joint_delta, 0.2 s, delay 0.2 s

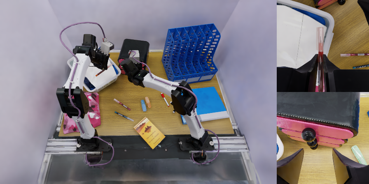R joints 49 127 106 -14 44 24, 460 66 165, 91 0 -42, 1 -100 2, 56. L joints -3 106 105 -59 21 28, 428 238 218, 45 -38 -81, -61 -79 3, 9. Camera -170 42 962, 49 0 -87, -1 -100 0

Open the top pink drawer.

R510533539485516515496 L520509568484494491492
